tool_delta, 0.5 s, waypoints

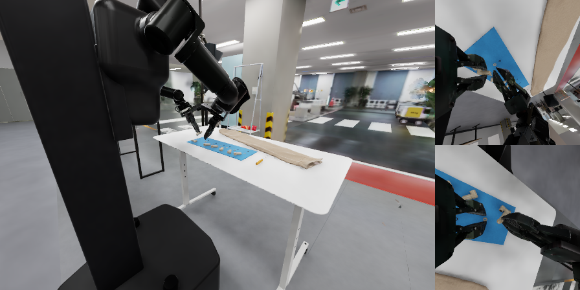R -78 325 1075, -43 86 27, 39 -9 91, 17. L -132 288 1100, 51 63 -59, 0 -68 -73, 15. Camera 361, 0 33 94, 100 0 0

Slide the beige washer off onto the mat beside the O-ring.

R455460404488513548502 L500523509540490443485
